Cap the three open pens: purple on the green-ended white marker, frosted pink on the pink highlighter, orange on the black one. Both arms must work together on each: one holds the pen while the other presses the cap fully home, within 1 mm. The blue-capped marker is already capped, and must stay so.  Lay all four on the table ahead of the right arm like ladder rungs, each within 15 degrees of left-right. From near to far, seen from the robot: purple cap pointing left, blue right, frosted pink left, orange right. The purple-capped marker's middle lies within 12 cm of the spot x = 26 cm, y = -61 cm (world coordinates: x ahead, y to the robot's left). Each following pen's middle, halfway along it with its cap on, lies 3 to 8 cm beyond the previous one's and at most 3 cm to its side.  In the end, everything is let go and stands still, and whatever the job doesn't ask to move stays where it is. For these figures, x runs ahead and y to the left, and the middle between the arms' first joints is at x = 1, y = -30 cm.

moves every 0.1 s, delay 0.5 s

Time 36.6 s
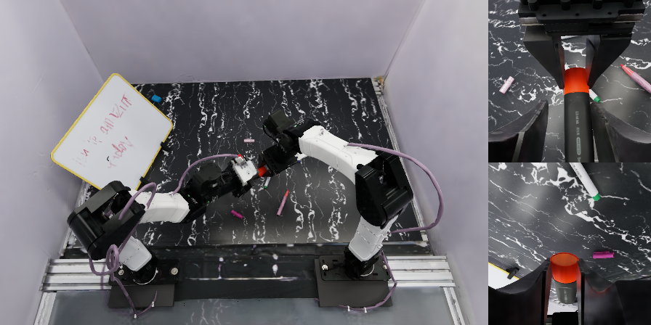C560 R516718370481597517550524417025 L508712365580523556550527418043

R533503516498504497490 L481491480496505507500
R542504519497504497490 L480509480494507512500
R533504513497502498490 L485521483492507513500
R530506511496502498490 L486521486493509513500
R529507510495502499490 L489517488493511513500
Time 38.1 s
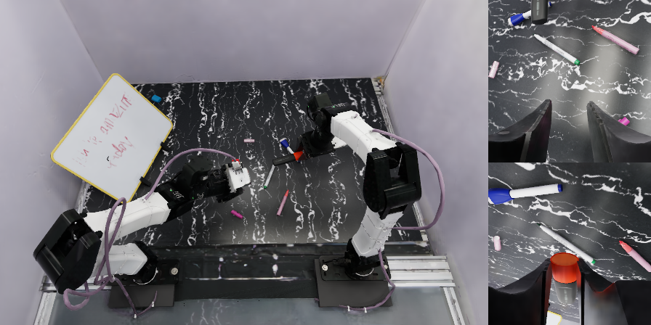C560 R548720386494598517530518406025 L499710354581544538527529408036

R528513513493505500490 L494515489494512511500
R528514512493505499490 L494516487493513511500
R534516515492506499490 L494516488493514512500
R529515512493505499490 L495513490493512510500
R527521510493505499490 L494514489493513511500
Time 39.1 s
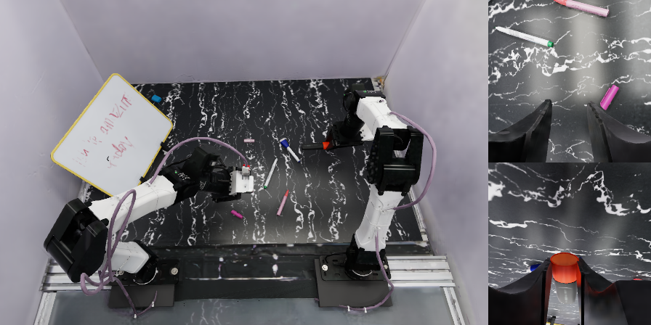C560 R575727399498600507507507400025 L497715350576564514496527404036

R501522504 L494516485491514511500
R501522502 L494514485492512509500
R500523499497498500490 L494513484492511508500
R500522498496498500490 L495512485492510508500
R500520498496498500490 L496512486492510508500
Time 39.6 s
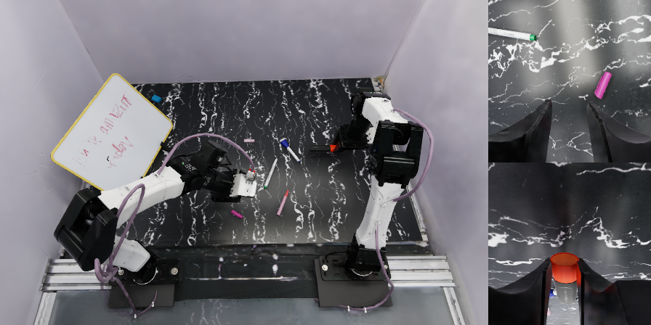C560 R582734401499600501500501400025 L496718349568573503480523405036

R500519497497498500490 L496513486492510508500
R500518497497498500490 L495514486492509509500
R500517497497498500490 L495512487493508508500
R500515497497498500490 L495508488494506506500
R500515497497498500490 L495506490495503504500
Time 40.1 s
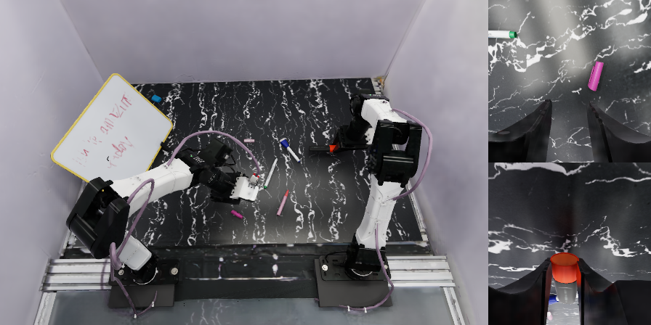C560 R583737402500600503500503400025 L495722348560580493468517407036

R499515496496498500490 L495504491495502504500
R499515495496498500490 L495504492495501503500
R500513495496499500490 L495504492495501503500
R500507497 L496503493496501503500
L498502495497501502500
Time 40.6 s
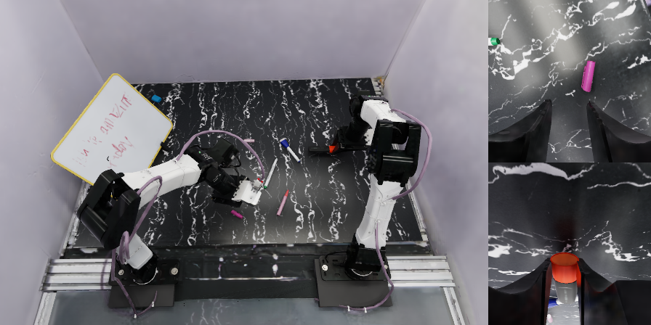C560 R583738402500600503500503400025 L495725346554583486459512409036

L499501497
hold
hold
hold
hold
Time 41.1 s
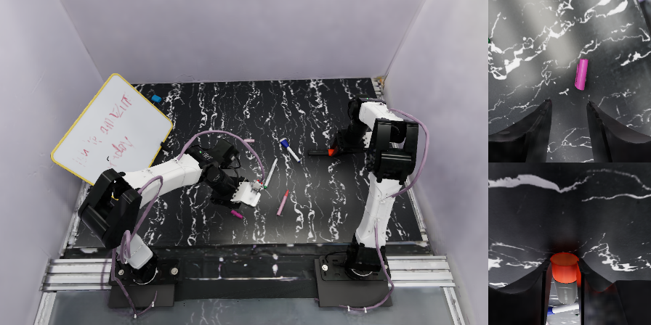C560 R583742401499600499501499400025 L494726345552584483458508410036

R499499501501500500520
R499499502501500500520
R499499501501500500519
hold
hold
hold
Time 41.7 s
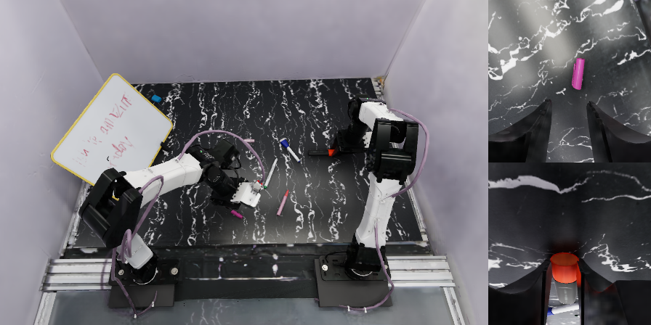C560 R583742401500600499501499400025 L493726345551584482457507410036

hold
R499488500 L500506498499503502500
R500477500 L499513497498505505500
R490467497502494497500 L499520496498507507500
R480457495504489495500 L499522496498508507500
R478456495506487495500 L498518498499507506500
R469461492507482493500 L497510501501504504500
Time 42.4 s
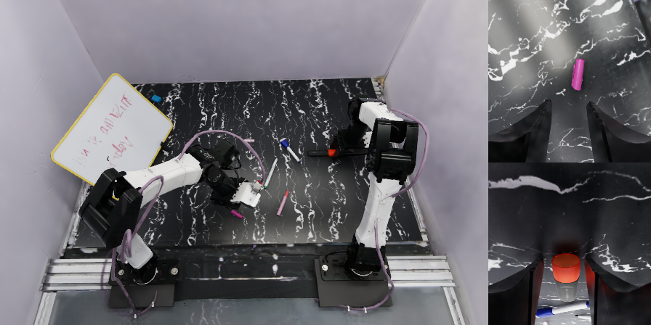C560 R583743401500600500501500400043 L494726344551584482457507410036

R467471487506480492500 L498503502502502503500
R477484486503485493500 L498499503502501502500
R475489485503483492491 L498499502
R473489487505481491491 L498499503
R467489485507478489493 L498499503
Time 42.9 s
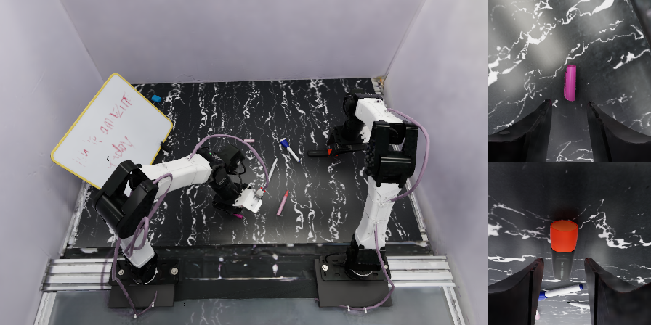C560 R577734401503600503510503401043 L494734342545586474450500413036

R461486487510475489500 L498499503
R459486490511475489500 L497500501
R462489492511475489500 L497501500
R465492493511476489500 L498501499
R465494492511476489500
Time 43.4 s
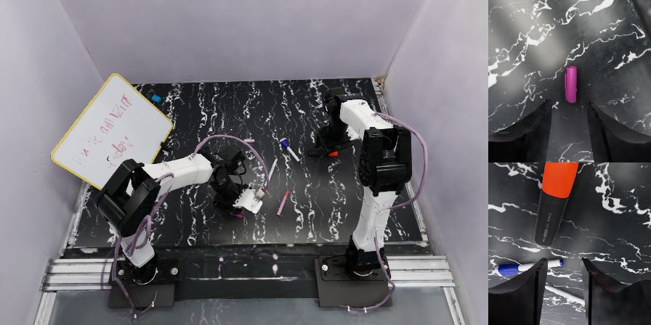C560 R564730393511599508536504407035 L494734343545586474449501414036

R464495492511476489500
R463494494512476489500
R464496495512477490500
R469497497511479491500
R475497499510483492500
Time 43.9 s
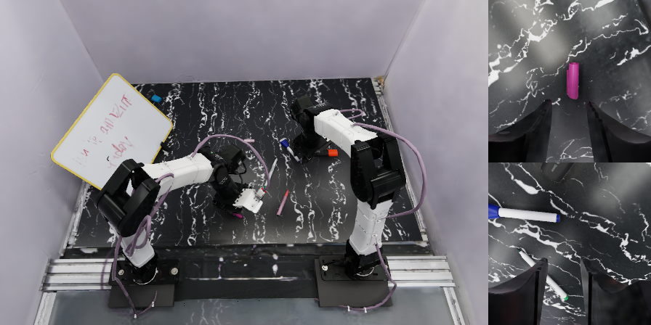C560 R546728386517596522565505424035 L493734343543587475449501414036

R482499502509487494500
R486503504508490495500
R491506504506493495500
R492506504505494496500
R492507504505495496500
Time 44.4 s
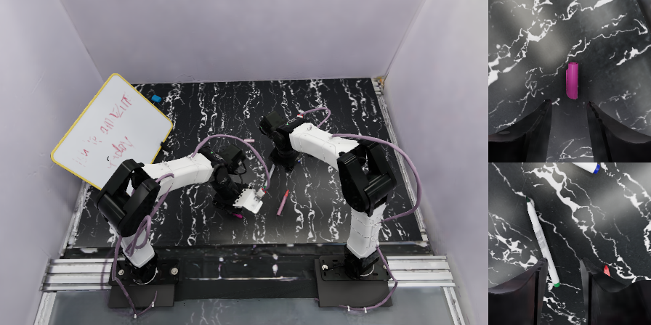C560 R532729380519592534584503446035 L493734343543587475449501414036

R493509503504495496500
R494510502503495496500
R494510503503496496500
R495510503503496496500
R497508503502497497500
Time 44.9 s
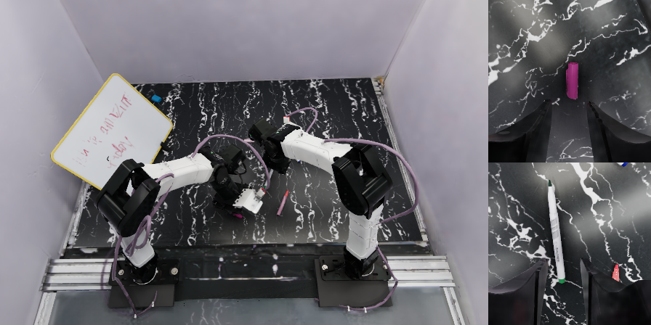C560 R526730379518589542590503457035 L493734343543587475449501414036

R499507503502498497500
R501505504
R501504504
R501505504
R501505503
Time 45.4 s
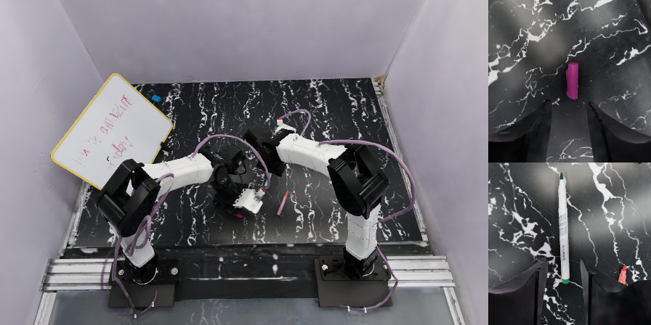C560 R524732379517588545592501462035 L493734343543587475449501414036

R500504503
R500502502
hold
hold
hold
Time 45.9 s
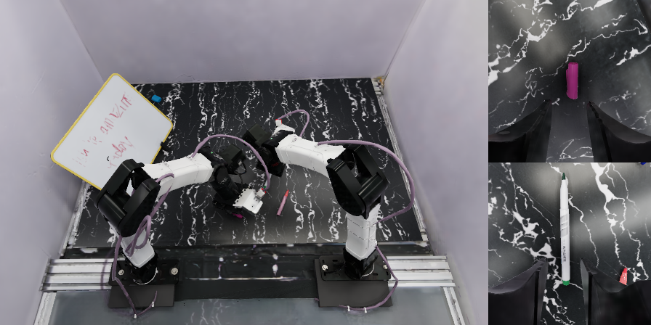C560 R523732379518587546593501462035 L493734343543587475449501414036

hold
hold
R499506500 L499507499500501500500
R499512500 L498512498
R500513500 L497513497
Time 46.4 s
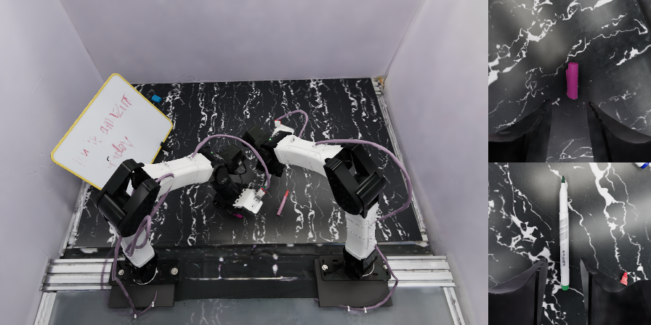C560 R524733380519587546593499463035 L493734343543587475449501414036

R501515499 L497516496
R500513499 L497515497
R500512500 L498515498
R500511500 L498514498
R500511499 L498513498
R500510499 L498513498
R501508499 L498511498
R501506499 L498510498
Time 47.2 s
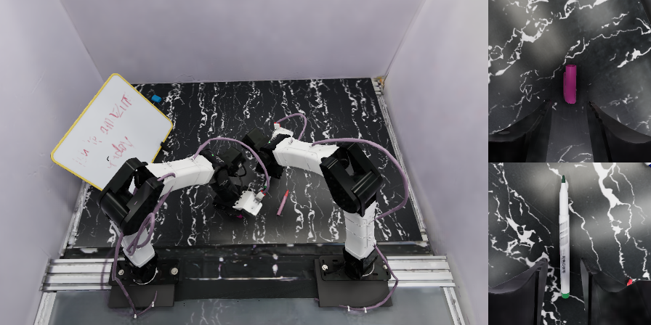C560 R523737380519586546593500463035 L493737343542587475449500414036

R501505499 L498508498
R501504499 L497507497
R501504499 L497506497
R501504498 L496506496
R502503498 L497505497
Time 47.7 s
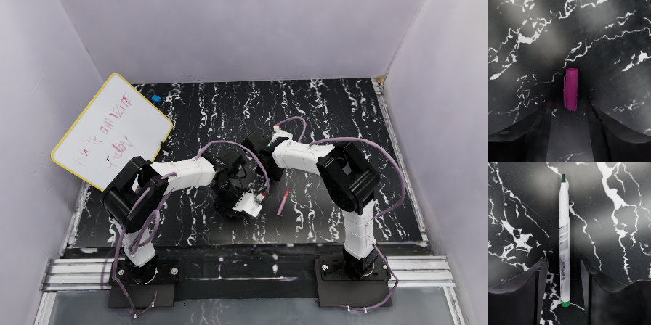C560 R523741380519586547593500463035 L493740343542587475449500414036

R502502498 L496505496
R501502499 L497504497
R501502498 L498503498
R501502498
R501502499
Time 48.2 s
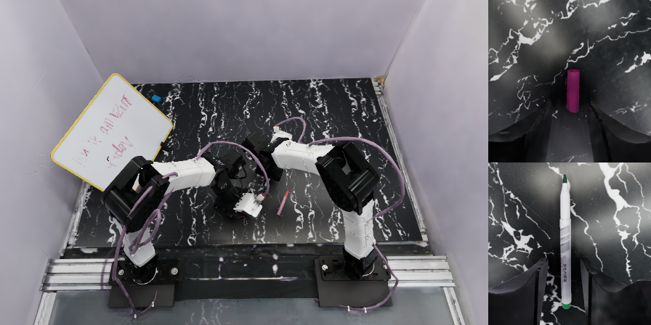C560 R523741380519586547593500463035 L493741343543587475449500414036

R501502498
R501502498
R501502498
R501502498
R500502498
R500502498499500501466 L500501500500501500464
R500502498499500501466 L500501500500501500464
R500502498498500501478 L500501500500501500477
R499502497498500501493 L500501502501500500488
R499502497498500501493 L500501501501500500488
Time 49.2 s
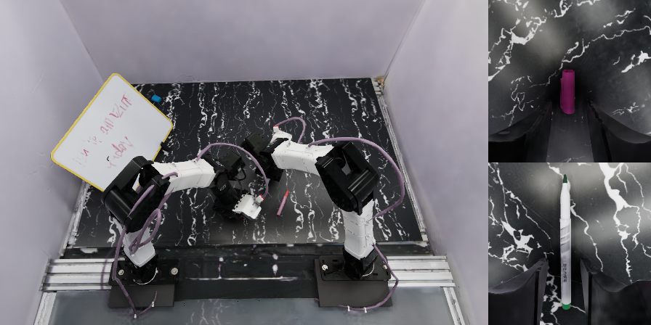C560 R523741380519586547593500463035 L493742342542587475448500414036

R499502497498500501493 L500501501501500500488
R499492498 L500492501
R499482499 L500483501
R497468500498495503493 L500483501
R494453502498491506493 L500484502
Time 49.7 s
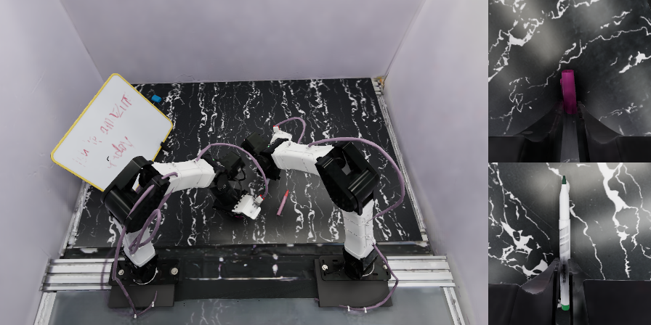C560 R523741380519586548593500463009 L493742342542587474448500415013

R493445504499489507493 L501484503
R492439508501484511493 L505473509503501498490
R491440507503479513493 L508462514505501496490
R495447501502475514493 L513456523508503493490
R497454495501472514493 L517454529511504491490
R500462489501471514493 L516458531512505490490
R501466486502470515493 L515462532512504490490
R502468483503469516493 L516465532512504490490
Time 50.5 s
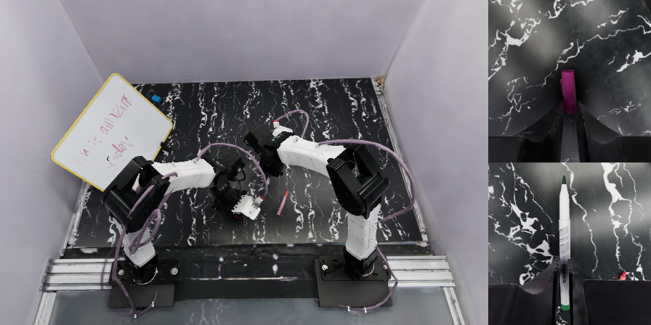C560 R523731378508590544597504475009 L493741342542587473446500416013

R502467482503469517493 L518466531512505489490
R504467479504469517493 L520467531512505489490
R505469477504469517493 L521468530512505489490
R509473471504469517493 L523470529512505488490
R511475467504469518493 L525471528512505488490
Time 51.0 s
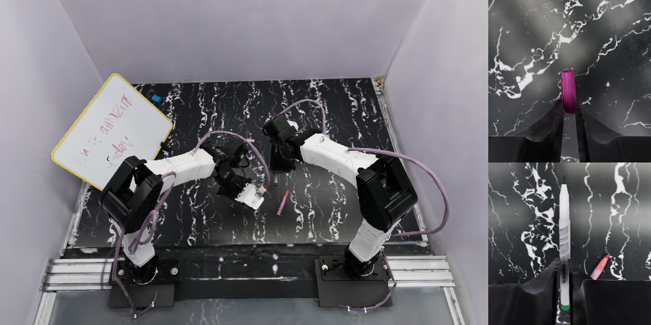C560 R526723373485591538599516500009 L498732351548585480442514420013

R506479475504476513493 L520476522509503490490
R505482475503477512493 L520477519508503491490
R504484477504479511493 L520477517508502491490
R507487475503480511493 L521477516508502491490
R508486478503484510493 L520477514507502492490
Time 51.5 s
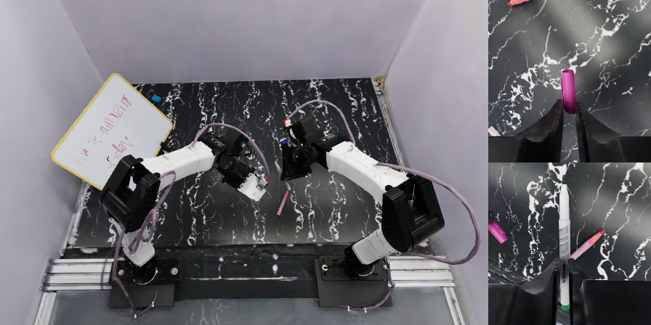C560 R532717363460587528590532528009 L504725360555583488438530427013

R502487483504485509493 L521479510506502492490
R500490487503486509493 L521480507505501493490
R499493488503487508493 L521482503505501494490
R499493490503489508493 L520483502504501494490
R499493492503490507493 L518484503503500495490
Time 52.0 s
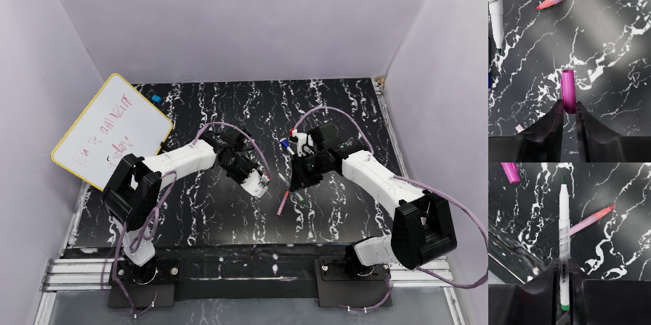C560 R537716353446582516578542546009 L508722364559580493438540433013

R499493492503491507493 L515485504503499495490
R499492493503491507493 L515485503503498496490
R498492495503492507493 L513485504502498496490
R497490497503494506493 L510486504502497497490
R496489499504496505493 L507487506501496497490
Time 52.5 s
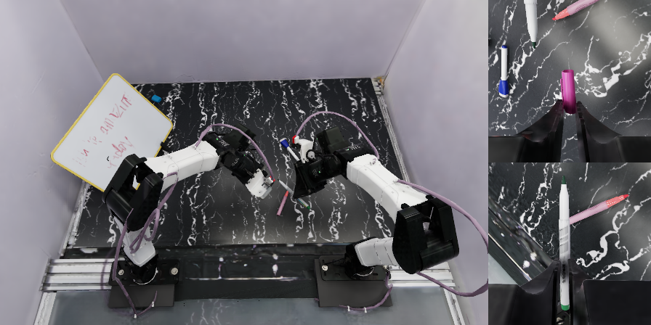C560 R539717348440579508569547555009 L513721365563578494437546437013

R496489500503497505493 L505487506501496497490
R497490500503498504493 L505488506501496498490
R496488501503498504493 L504488505500496498490
R497489502503498504493 L504489505500497498490
R498491502503499503493 L504489505
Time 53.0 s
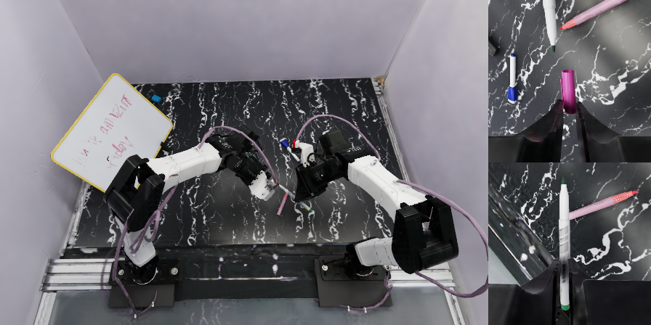C560 R539718346437577504564549559009 L516720364564576495437549440013

R498493503 L503491504
R499495503 L501495502
R499497503 L499498500
R499498503
R499498503
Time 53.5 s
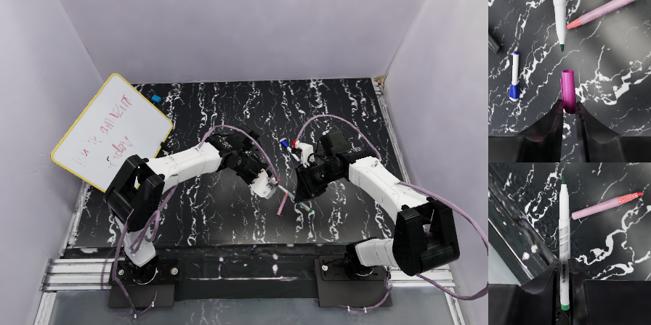C560 R539717346435576504562550561009 L517719365565576496439549438013

R499498503
hold
hold
hold
hold
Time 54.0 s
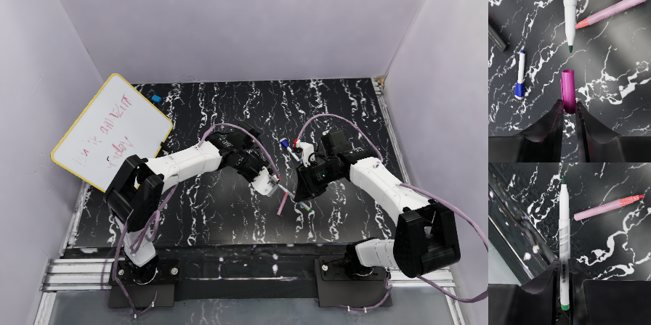C560 R539716346434575505561550562009 L518717366566575497440550437013

R500501500499499499493 L502499497
R499502499 L504499495
R499502499 L506499493
R499503498 L505499494
R500503498 L504499496
R500503498 L501499499
R500503498 L501499501
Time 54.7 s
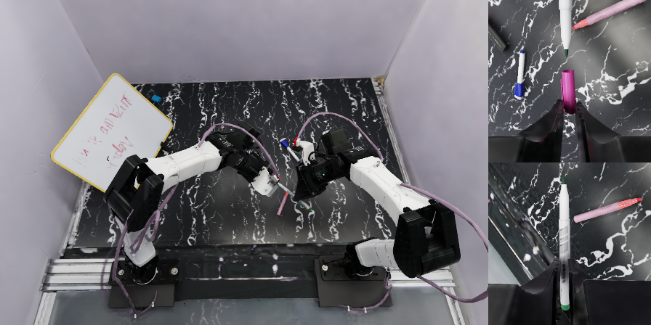C560 R538715347433574506561550562009 L518717365566575497440550438013

R500503498 L501498500
R500503498
R501503499
R501502499
R501502499
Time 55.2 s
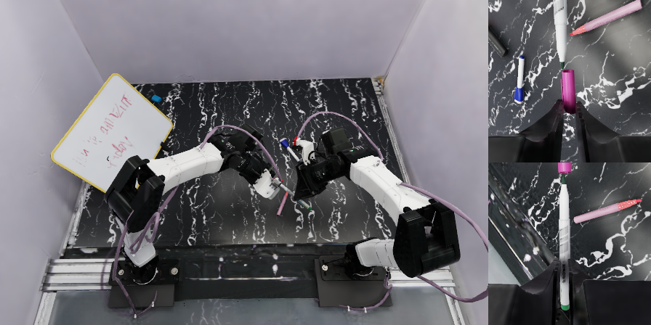C560 R538715347433574505561550562009 L519718364566575496439549438013

hold
hold
hold
hold
L499502500
L499502500
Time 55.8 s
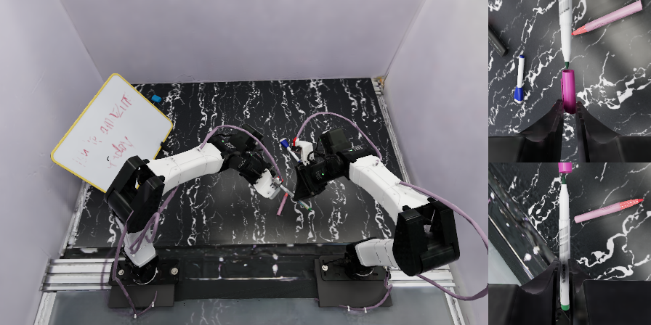C560 R538715346434575504560550562009 L519717364566575496440550437012

L501502498
L502502496500501501490
L502502496
L501502497
L502502497
L503502496500499501490
L505501494
L506501493
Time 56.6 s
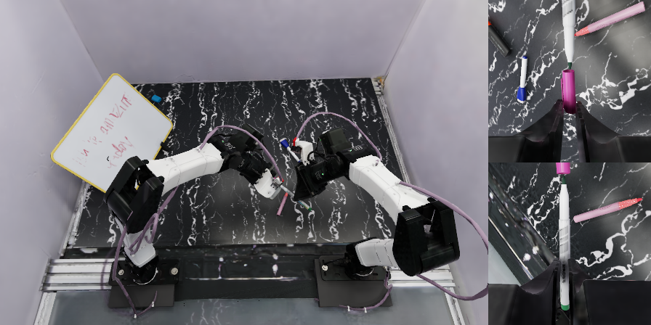C560 R538716346434575505561550562009 L520717363566575497440550438012

L506501494
L505501495
L504501496
L503501497
L502501498
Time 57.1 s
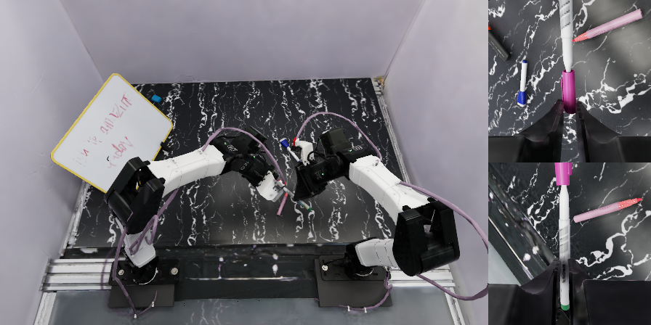C560 R538716346434575505561550562009 L521717362566575497439550439012

L502501498
L502500498
L502501498
L502501498
L502500499
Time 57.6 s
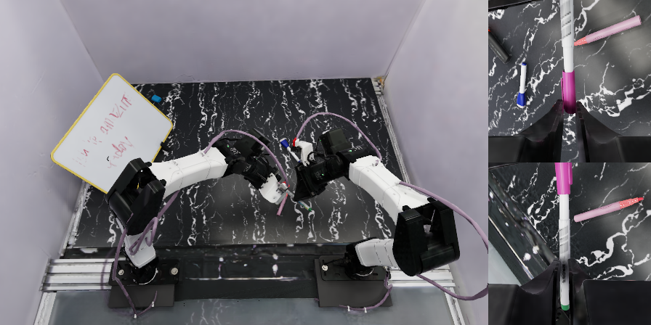C560 R538716346434575504561550562009 L522717360565576498439550438012

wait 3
R501500501502499502493
R502502502504498504493
R502502501504498504493 L503500497
R501501501503498504493 L506500495
R500500502502498502493 L507500494
R500500503 L507500495
R500500504503499501493 L506500496
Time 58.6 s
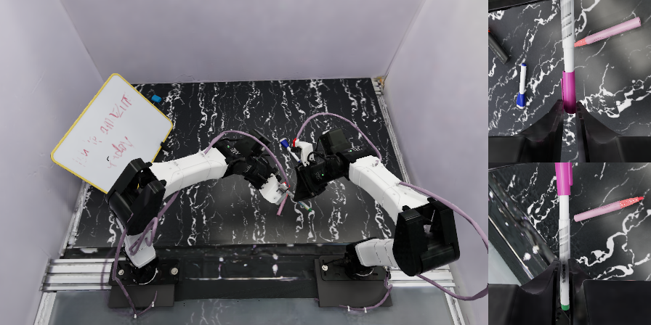C560 R538716346434575504561550562009 L523717360565576498440550438012

R500499505503499501493 L505500497500500499490
R499498507503499501493 L505500497
R499498507503500501493 L505500496
R499497508503500501493 L506501495500501499490
R498496509504500501493 L507500493
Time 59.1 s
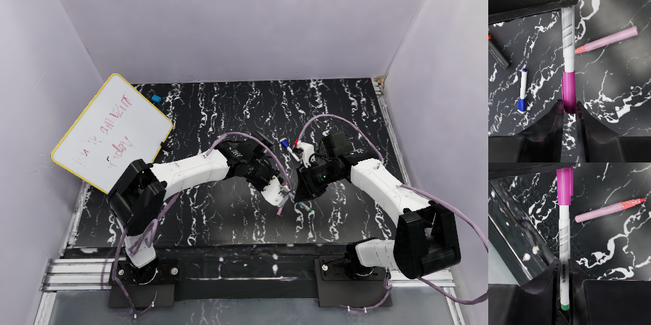C560 R538716345432573505558551563009 L524717358565576497439550438012

R497495510505500502493 L509500491
R496494512506500502493 L511500489499503499490
R496494511506499502493 L510500489499503499490
R496493513506499502493 L511499488499504498490
R495493514507499503493 L513499486498504498490
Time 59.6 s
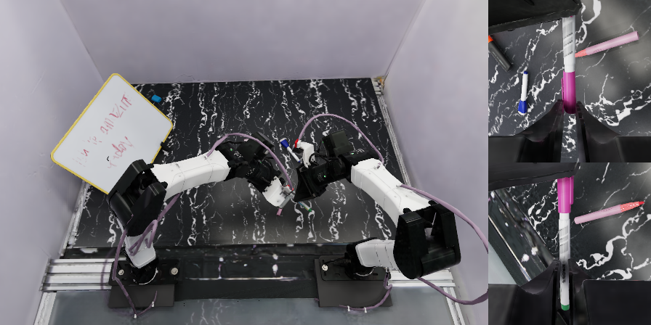C560 R538716346431572505558550564009 L525717358566575497440550438012

R495492515507499503493 L513499487498504498490
R495492515507500503493 L512499487498504498490
R495492515507500503493 L512498488498504497490
R494492515507500503493 L512498488498504497490
R494492515507500503493 L512498488498505497490
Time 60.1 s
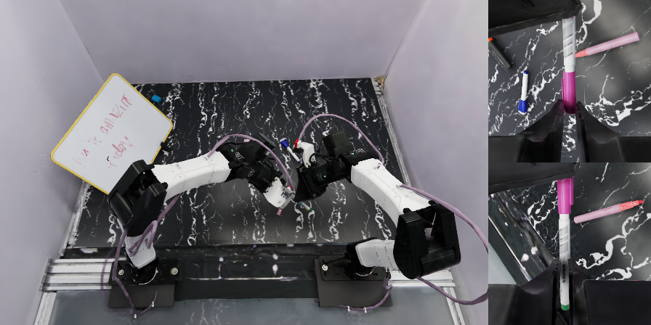C560 R539716346432573505558550564009 L526717357565576498440550438012

R494492515507500503493 L512498488498505497490
R495492515507500503493 L512498489498505497490
R495493515507500503493 L510499490498504498490
R495493514507500502493 L508499491498504498490
R495493514507500502493 L508499491498504498490
R495493514507500502493 L508499492498504498490
R495493514507500502493 L508499492498503498490
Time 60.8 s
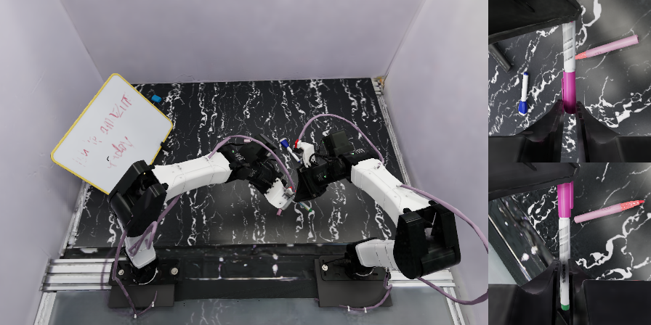C560 R539716346431573505558550565009 L526717357565576498440550438012

R495493514507500502493 L508499492498503498490
R495493514507500502493 L508499492498503498490
R495493514507500502493 L508499492498504498490
R495493514507500503493 L508499492498504498490
R495493514507500503493 L508499492498504498490
R495493514507500503493 L508499492498504498490
R498496507503500501493 L504500495499502499490
R500500500500500500493 L500500499500500500490
R500500500500500500520
R500500500500500500520
R500500500500500500517
R502501494497500499500 L491503509501496503490
R503502493496500498500 L487505513500495504490
R503502493496500498500 L487505512500495504490
R503502493496500498500 L488505511500496504490
R513491493496500498500 L488505510501497504490
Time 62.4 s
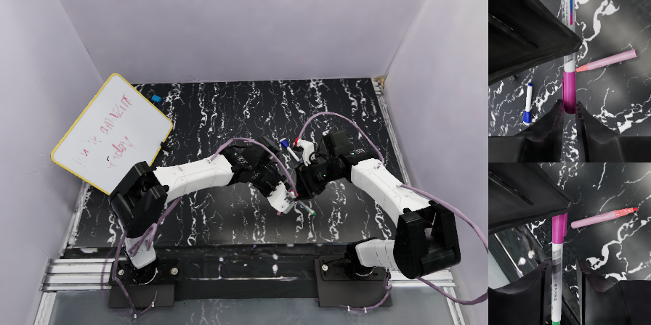C560 R538716348430571508557548566027 L530716353568574495439552441012

R522481493497500499500 L490504508501498503490
R531478504500502497500 L495502513498495503490
R534480511502502495500 L500500519496492504490
R533484513502501494500 L505498523493489505490
R530492520502501492500 L513499521492487505490
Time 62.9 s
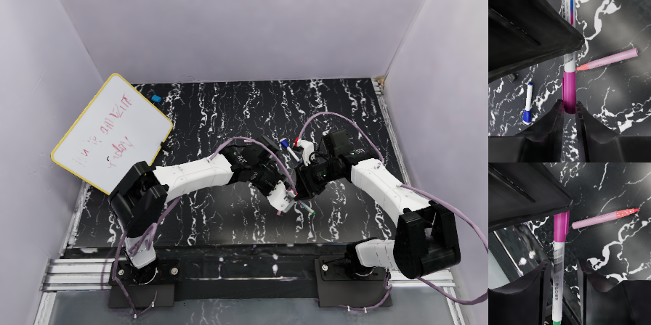C560 R538716347430572507557549566028 L529716354567574495439551439012

R528498526502502490500 L514502515491486506490
R525502531502503489500 L515505509490486507490
R519502523502502491500 L511506505492489506490
R518502527503503491507 L513506503492488506490
R518502530504504491507 L515507500492488506490
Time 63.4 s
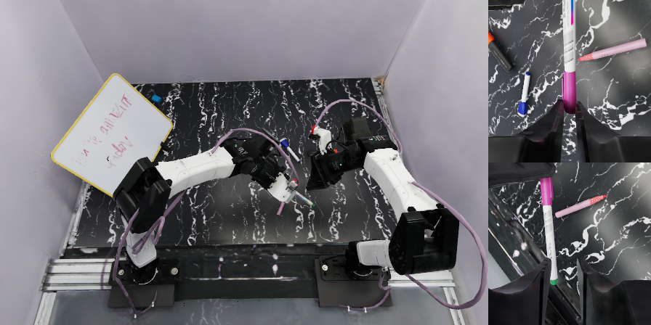C560 R549707354434574514563544564028 L529715360566575496443547433012

R521502539505505490505 L521507501491486506490
R517502533505504491500 L517507500493489505490
R517503536506505491500 L516509499493488506490
R517503538506505490500 L516509498493487506490
R519503546507506489500 L521509498492486506490
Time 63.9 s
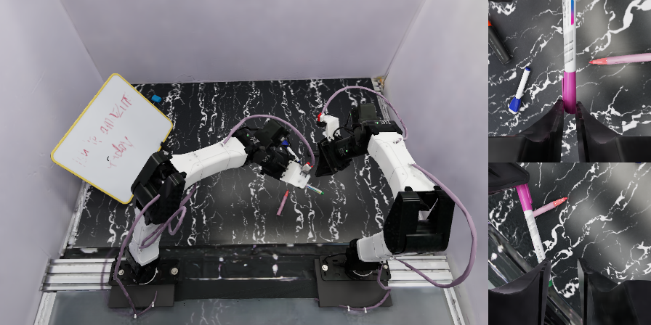C560 R558707366444580520571534562034 L534716365563578497453535419012

R517503539506506491500 L517509497494489505490
R517505538506506491500 L515511495494488506490
R518505540507507491500 L515513495493487506490
R519506547508508490500 L520513496493485506490
R516505539507507492500 L517511496495488505490
